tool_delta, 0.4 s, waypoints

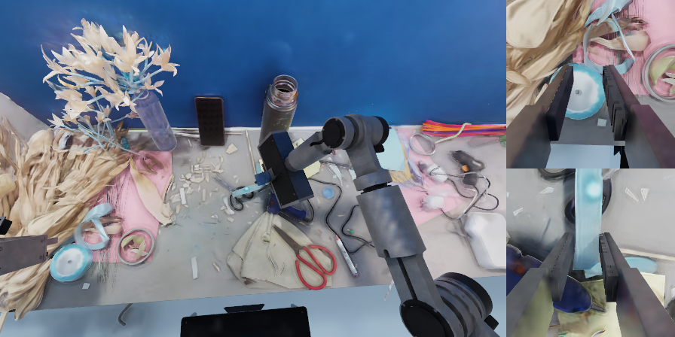R 54 566 224, -31 95 8, -35 -19 92, 18. L -394 484 59, -3 96 29, 100 1 9, 21. Camera 622, 5 90 44, 100 -6 0

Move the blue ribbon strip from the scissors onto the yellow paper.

R455519487489490544482 L500500500500500500499
